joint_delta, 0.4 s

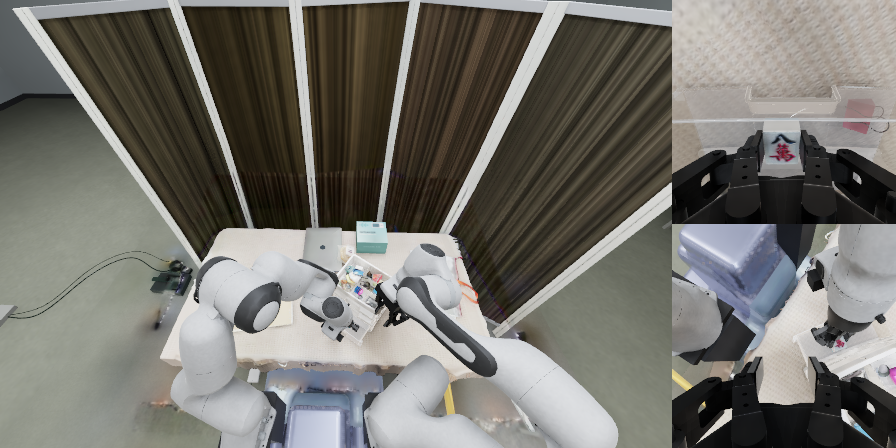R joints 41 -63 -45 -161 -18 100 -144, 248 -220 274, -19 32 -93, 85 52 0, 41. L joints -20 20 -17 -143 80 175 57, 321 -105 39, 23 -18 -96, 61 80 0, 30. Camera -118 -63 1147, 68 1 -74, 1 -100 0

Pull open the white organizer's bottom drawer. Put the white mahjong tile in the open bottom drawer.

R500500500499500500500501 L521462474470430498557541
